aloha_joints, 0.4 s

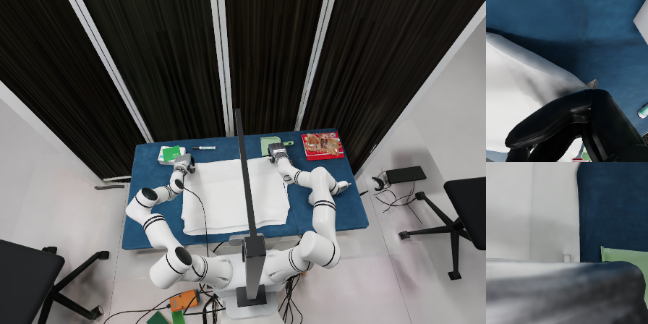R joints 70 -90 18 -59 10 31 -61, 580 -173 66, -3 43 -90, 100 5 -1, 7, tips -18 98 106, -36 110 135, -42 82 97, -58 80 89, -63 82 58. L joints -62 -83 -10 -64 9 27 30, 559 232 64, 2 -50 -87, 100 5 0, 9, tips 5 95 113, 22 106 139, 29 81 92, 42 77 76, 60 72 74. Camera -182 18 1334, 51 -3 -86, -8 -100 -2
[-1.079, -1.442, -0.175, -1.112, 0.162, 0.464, 0.524, 0.09, 0.005, 0.095, 0.113, 0.022, 0.106, 0.139, 0.029, 0.081, 0.092, 0.042, 0.077, 0.076, 0.060, 0.072, 0.074, 1.216, -1.572, 0.317, -1.035, 0.180, 0.548, -1.065, 0.07, -0.018, 0.098, 0.106, -0.036, 0.110, 0.135, -0.042, 0.082, 0.097, -0.058, 0.080, 0.089, -0.063, 0.082, 0.058]

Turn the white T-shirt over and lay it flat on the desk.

[-1.295, -1.141, -0.047, -1.267, -0.114, 0.334, 0.570, 0.00, 0.005, 0.095, 0.113, 0.022, 0.106, 0.139, 0.029, 0.081, 0.092, 0.042, 0.077, 0.076, 0.060, 0.072, 0.074, 1.348, -1.248, 0.254, -1.234, 0.511, 0.490, -1.163, 0.00, -0.018, 0.098, 0.106, -0.036, 0.110, 0.135, -0.042, 0.082, 0.097, -0.058, 0.080, 0.089, -0.063, 0.082, 0.058]
